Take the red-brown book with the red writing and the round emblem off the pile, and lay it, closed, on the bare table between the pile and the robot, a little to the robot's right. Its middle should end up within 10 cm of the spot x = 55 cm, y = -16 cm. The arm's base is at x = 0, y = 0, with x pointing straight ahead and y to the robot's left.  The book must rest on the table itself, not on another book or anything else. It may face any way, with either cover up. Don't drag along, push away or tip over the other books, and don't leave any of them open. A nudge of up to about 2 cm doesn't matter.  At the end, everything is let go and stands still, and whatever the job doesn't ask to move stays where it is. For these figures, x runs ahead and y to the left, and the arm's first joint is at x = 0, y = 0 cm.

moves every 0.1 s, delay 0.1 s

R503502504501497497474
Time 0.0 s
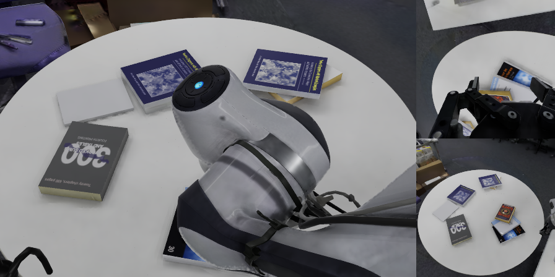C544 R530663363531594515408534481087e581562265

R505505508502494494474
R510509516504489489478
R513513522506484485488
R516516527506482483500
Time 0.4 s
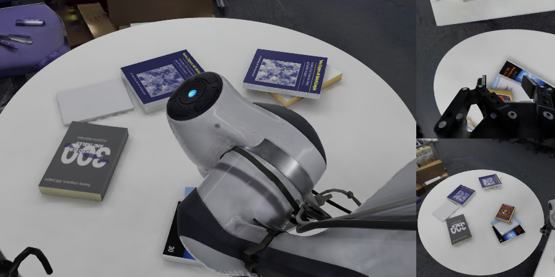C544 R531665366537591521413542475061e579561266

R518517529506481482500
R518517530505480481500
R518517530504480481500
R517517530503479482500
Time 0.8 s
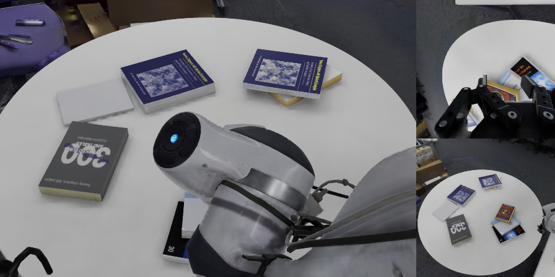C544 R536670374548581535428558463062e573559270

R516518531502479482500
R516519531501478483500
R516520531501478484500
R516521532500477485500
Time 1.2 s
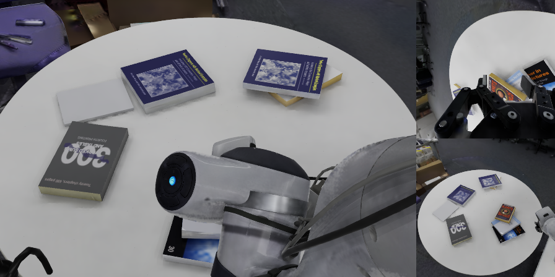C544 R541675383552571548448571452062e565557276

R516522532499477486500e474494530
R515523532499477487500e475494535
R514525532498477489500
R513528532497477492500
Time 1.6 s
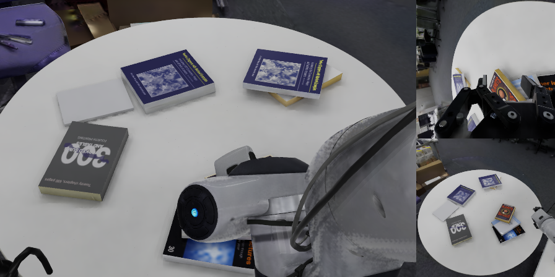C544 R546680393549562561474577442062e558556284

R512530532496476494500
R511531533496476497500
R508532534496476499500
R504532536496476503500
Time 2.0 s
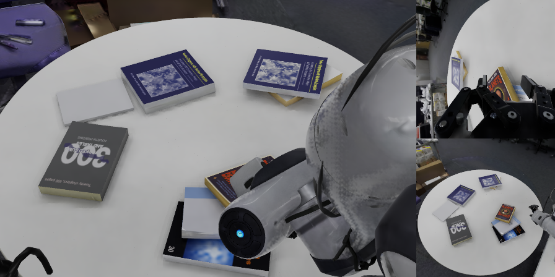C544 R552687402537560571497577437062e556554299

R500534537495476505500
R499535537495476508500
R500536538496476509500
R500537537497477511500
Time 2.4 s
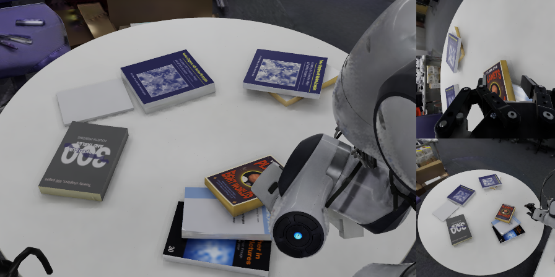C544 R554697413511564576514575435062e565554321

R499535535498479512500
R497528527498485510500
R495524524500488510500
R492519523501488510500e757641499
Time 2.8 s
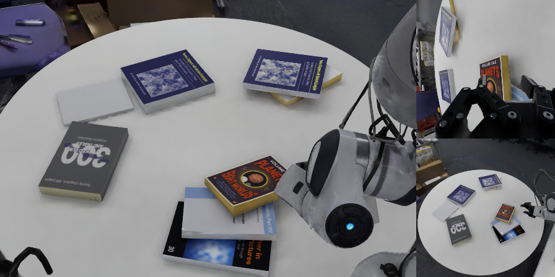C544 R555706417498567574520573434062e582559335

R491512527504487511500e775697460
R490503535507488513500e763736426
R488493541509490515500e727738410
R481486545511490517500e685736401
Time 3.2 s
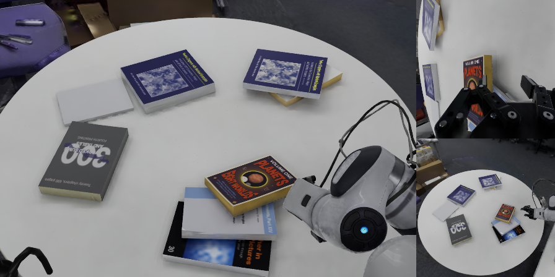C544 R560716415494572569526568431062e617576337

R471481544512489518500e641723403
R464479543512490519500e600702414
R461481540512491519500e565674431
R461485533510493518500
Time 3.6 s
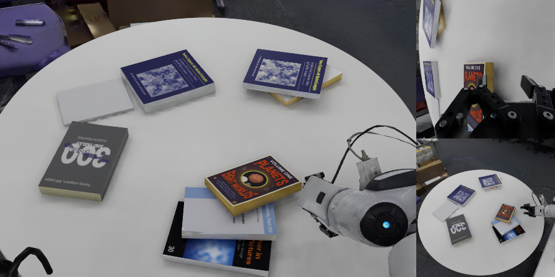C544 R562715421485569571529572436062e648609323

R463489523507495516500e516599475
R474493516505496510500e504556493
R488496510503497505500
R497497506502498501500
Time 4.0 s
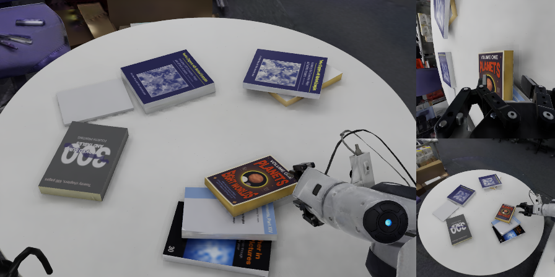C544 R552713426474563573520578441062e655635313

R501499503
hold
hold
hold
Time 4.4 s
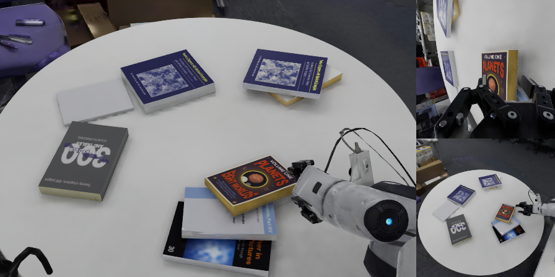C544 R552712427473562574521579442062e654637313

hold
hold
hold
hold
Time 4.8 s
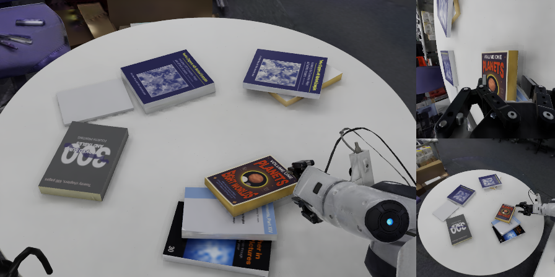C544 R552713427473562574522579442062e654636314

hold
hold
hold
hold
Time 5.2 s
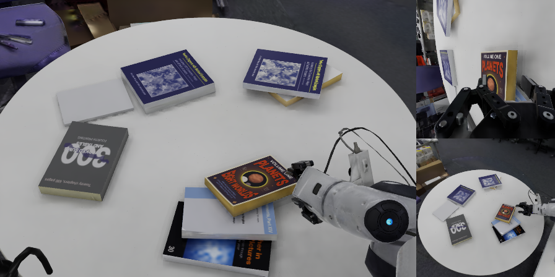C544 R552713427473562574522579442062e654636314

hold
hold
hold
R503507499
R507514499
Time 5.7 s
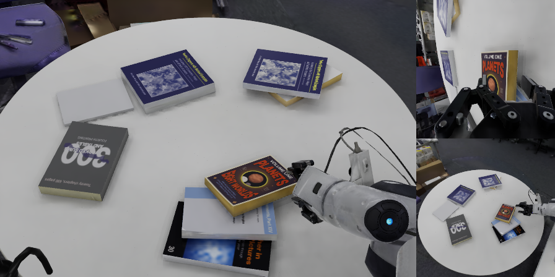C544 R552713427473562574522578442062e654637313

R508522501
R507526503500501501500
R501524507e484588457
R495521510501502503500e484576470
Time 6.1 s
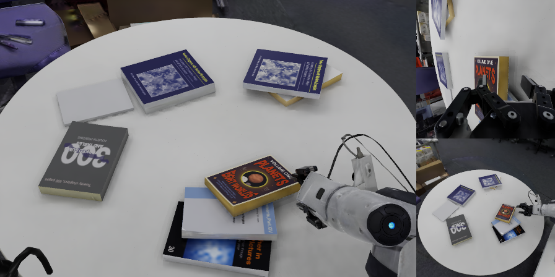C544 R556720426474564573523577441062e654645309

R489516516502502503500
R487514520
R487512523
R486512524
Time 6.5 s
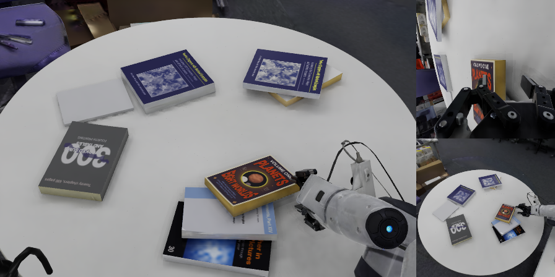C544 R555723430473563573520578440062e652654308

R486509526
R486506528
R487504525
R488504521
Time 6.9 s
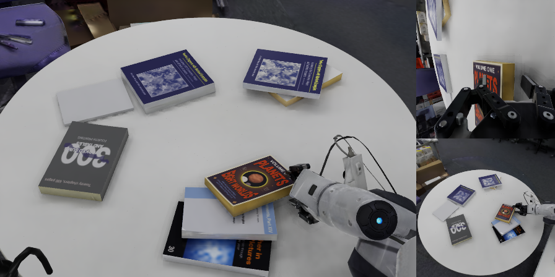C544 R552724436473562573521578442062e651655315

R491505515
R493506511
R495506507500502500492
R496504505500502500492
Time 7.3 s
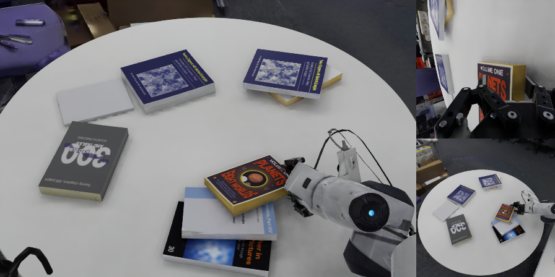C544 R551724440473562574522579442059e651655320

R495500505500501500476
R494496505500501500481
R493488507500501500464e501481518
R492482507499501500474e502469524
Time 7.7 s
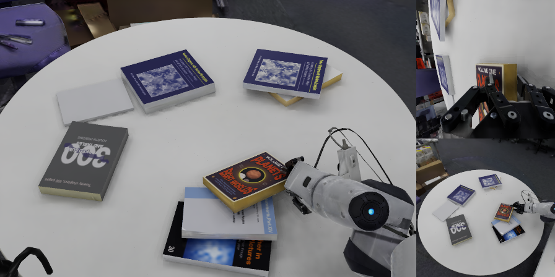C544 R551723441473561574521579443033e651653322

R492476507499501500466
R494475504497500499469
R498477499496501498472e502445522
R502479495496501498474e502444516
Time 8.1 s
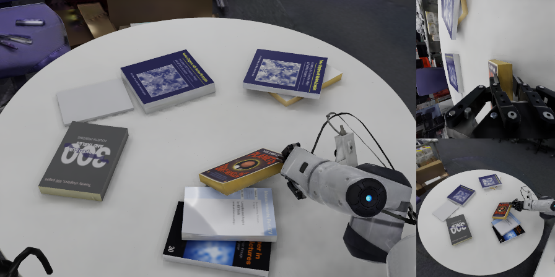C544 R548713445472559576520581444024e651646327

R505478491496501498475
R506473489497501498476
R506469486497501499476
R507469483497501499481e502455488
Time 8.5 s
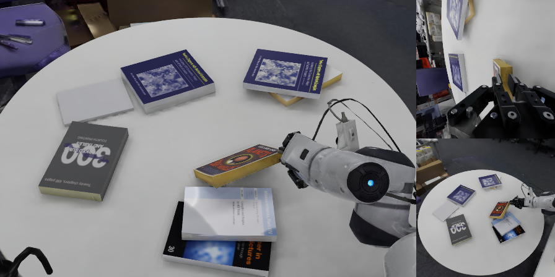C544 R547705445472560575520580444009e651634330

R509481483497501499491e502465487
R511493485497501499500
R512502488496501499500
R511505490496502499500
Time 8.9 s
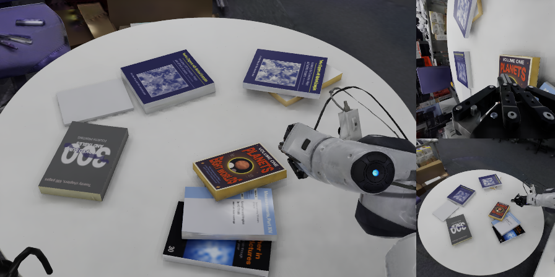C544 R547699443472560575521580444000e651626329

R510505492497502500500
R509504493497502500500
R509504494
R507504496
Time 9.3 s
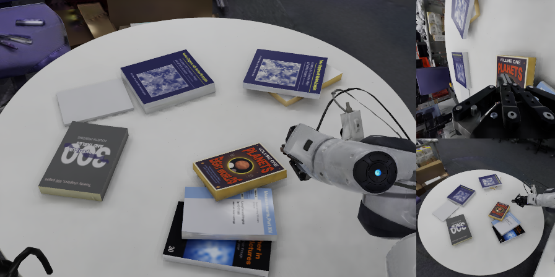C544 R549699442473561574520579442000e651624328

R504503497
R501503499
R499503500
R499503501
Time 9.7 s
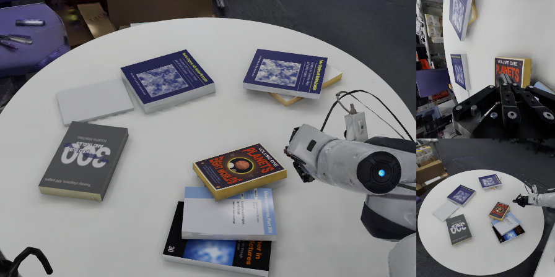C544 R550699441474562574520578441000e652624327

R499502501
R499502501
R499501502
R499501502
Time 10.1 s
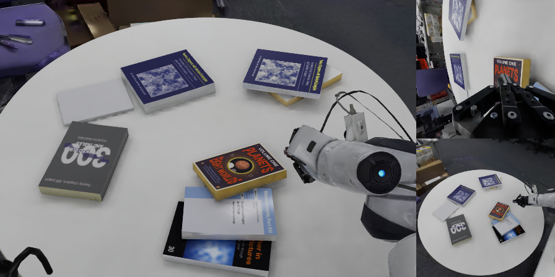C544 R550700441474562574521578441000e652624327

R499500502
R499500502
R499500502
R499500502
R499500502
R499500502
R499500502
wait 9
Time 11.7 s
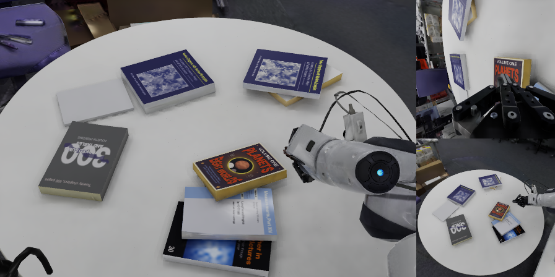C544 R550700441474562574520578441000e652625327

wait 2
R499509499500498499540
R497517498499496499540
R494531497498492499540
R491539498498490499540
